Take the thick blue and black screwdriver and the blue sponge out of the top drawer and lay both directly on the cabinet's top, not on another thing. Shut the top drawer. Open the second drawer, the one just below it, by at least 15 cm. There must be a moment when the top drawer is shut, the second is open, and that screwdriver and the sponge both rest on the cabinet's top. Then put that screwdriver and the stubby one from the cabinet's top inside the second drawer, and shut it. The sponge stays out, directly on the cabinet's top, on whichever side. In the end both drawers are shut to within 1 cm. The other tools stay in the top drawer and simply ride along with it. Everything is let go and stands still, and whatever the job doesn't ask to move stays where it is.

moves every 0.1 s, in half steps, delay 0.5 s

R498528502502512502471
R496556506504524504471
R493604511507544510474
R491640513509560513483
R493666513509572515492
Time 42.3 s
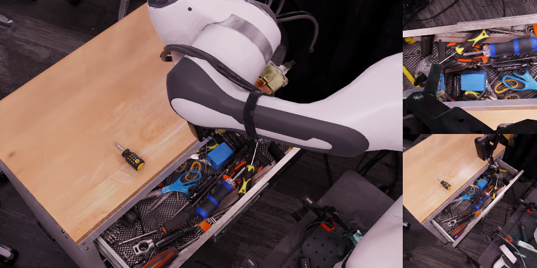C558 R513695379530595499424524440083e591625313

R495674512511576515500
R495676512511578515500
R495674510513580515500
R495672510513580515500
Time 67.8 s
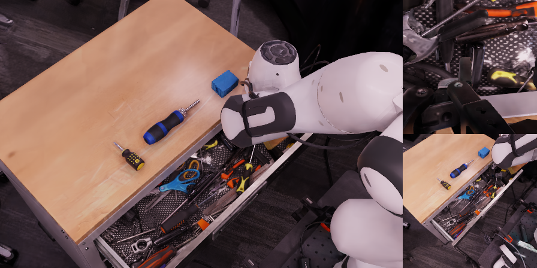C558 R526764414492599508424499435046e568625328

R505506425494492496500
R504506423494492494500
R506508419494492494500
R505512407492492495500
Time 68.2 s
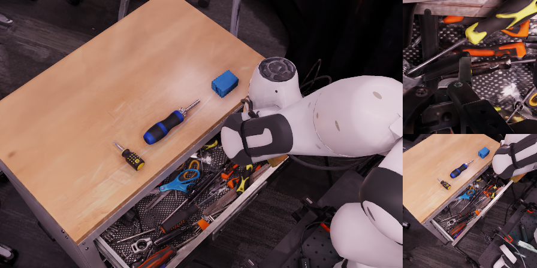C558 R529767403496600504425500434046e567626320

R501506426494494496500
R501522432494494496500
R499538436494494498500
R497554432494496498500
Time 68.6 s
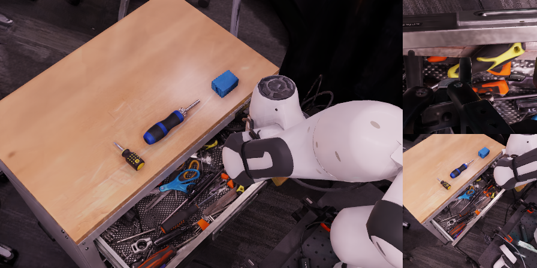C558 R531770392500600501426501432046e568627313

R488574449
R479590463
R474582476496498506500
R464576479493500513500
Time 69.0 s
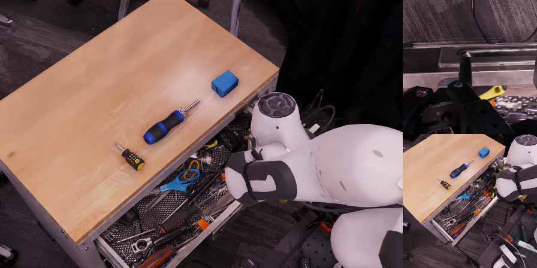C558 R535774382503600498428501430046e568627309

R454554481491502517500
R451556484493502519500e557522724
R442546496497502520500e546530693
R436542509499502518500e529536668
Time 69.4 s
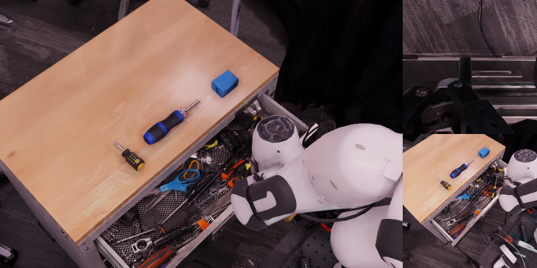C558 R539784378509600502430508429046e567627319

R437536521501502516500e510536640
R440530531503502512500e496536615
R435526549507502514500e481536600
R428522561509502513500
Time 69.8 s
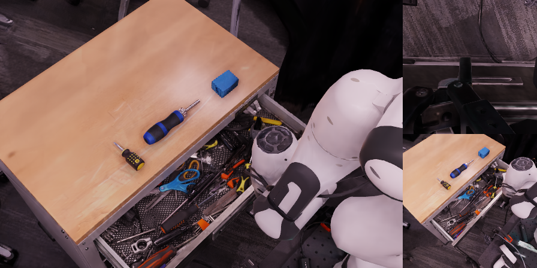C558 R537790377505600501430504429046e569626340

R419516574511502515500
R412512579515502517500
R414506579515500517500
R401502594518500521500
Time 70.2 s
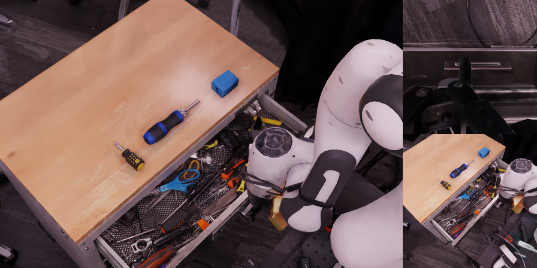C558 R531792379498600503430501429046e572629353

R391500604520500523500
R397500600518500521500
R389498604520500523500
R386498609522500522500
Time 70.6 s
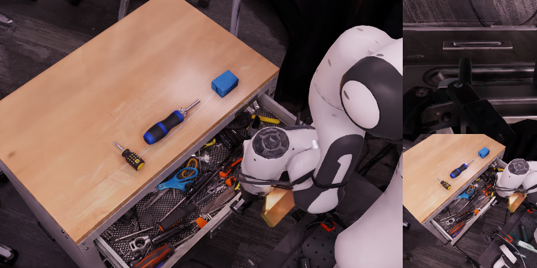C558 R525794384493599508429501429046e568632360

R395498602520500521500
R395496600519502519500
R399496598517502517500
R403494593517500513500
